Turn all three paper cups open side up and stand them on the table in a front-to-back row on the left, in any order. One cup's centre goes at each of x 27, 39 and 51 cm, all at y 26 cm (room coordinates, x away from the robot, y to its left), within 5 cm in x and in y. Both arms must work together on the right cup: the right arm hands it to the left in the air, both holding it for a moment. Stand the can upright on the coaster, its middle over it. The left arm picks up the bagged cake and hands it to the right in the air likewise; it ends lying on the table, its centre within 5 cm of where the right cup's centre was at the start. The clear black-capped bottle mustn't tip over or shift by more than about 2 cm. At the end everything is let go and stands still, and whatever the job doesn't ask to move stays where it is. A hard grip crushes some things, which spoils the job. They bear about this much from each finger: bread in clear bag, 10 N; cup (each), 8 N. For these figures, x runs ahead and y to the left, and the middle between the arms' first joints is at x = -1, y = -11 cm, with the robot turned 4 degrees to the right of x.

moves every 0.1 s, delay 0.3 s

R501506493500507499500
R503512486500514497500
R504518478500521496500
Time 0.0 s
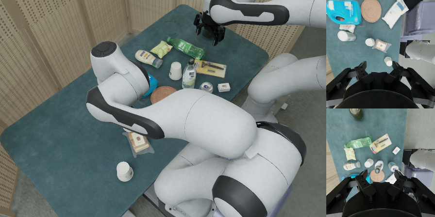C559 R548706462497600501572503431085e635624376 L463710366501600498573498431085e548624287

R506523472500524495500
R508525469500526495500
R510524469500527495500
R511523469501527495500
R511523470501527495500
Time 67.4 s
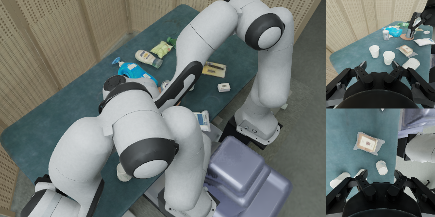C559 R466741347501599484569488429084e563629400 L412741323505557582600502493085e488623309

R483514474506505500500 L506486491498501497500
R483514478506505501500 L509493496498501496500
R484514480504505501500 L511495498498501496500
R485510482503505501500 L510495497498501496500
R486508486501505501500 L510495497498501496500
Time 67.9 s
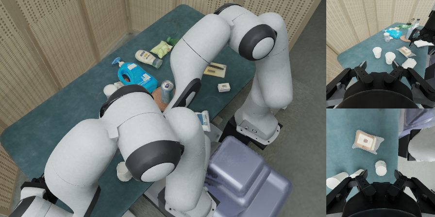C559 R465747339502600498568498427084e557634394 L409733318504556582600503493085e490622308

R486506489499505501500 L508494498498500497500
R486506491499504501500 L505494499
R487506492498504501500 L503495500
R487507491498504502500 L503498502
R488507489498504502500 L503501503
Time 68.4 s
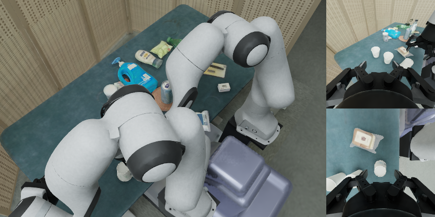C559 R464751336502600502568500426084e554637392 L411733317507558581600499492085e490622307

R487504489498504502500 L502503502
R486501488498504503500 L501503501
R486499488497504503500 L499503500
R486498488497504503500 L498502499
R486498488497504503500 L498502498
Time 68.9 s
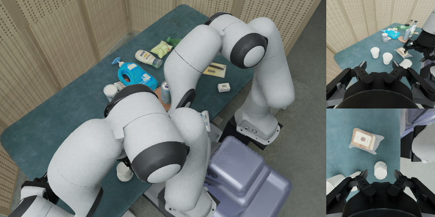C559 R465754337503600503568500427084e552638392 L412732318507557582600499492085e492621307

R486498488497504503500 L498502498
R488499490498503502500 L498501499
R492500493498502501500
R496501495
R499500498
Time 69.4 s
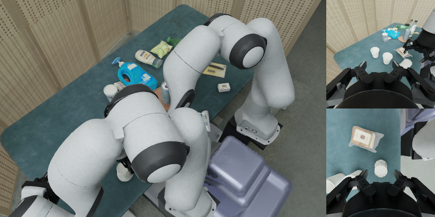C559 R462754335501600501566500425084e552639391 L412732317507558581600499492085e492621307

hold
R502498500
R502498500
R502498501
R502498502
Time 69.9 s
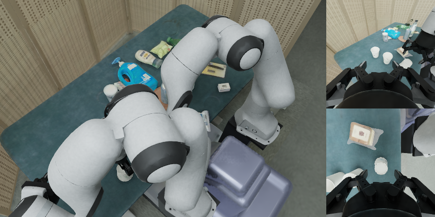C559 R461754334501600500565499424084e550640391 L412732317507558581600499493085e492621307

R501499502
R501499503
R501499503
R502499502
R502499501
R502499501
R502500501
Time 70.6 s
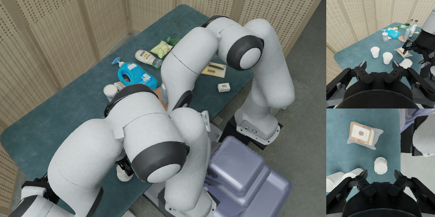C559 R461754334501600500565499424084e550640391 L412732317507558581600499492085e492621307

R502500501
R502500501
R502500501
R501509500
R500518499
R499527498
R496534495
R493533494
R491530494
R489525495
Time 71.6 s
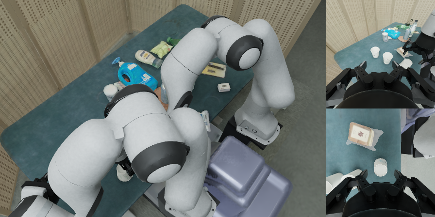C559 R462758334502600501566500425084e549641391 L412732317507558581600499492085e492621307

R487521495
R487517494500501502473
R487514494500501502473
R488512494501501502473
R489511494501501502488
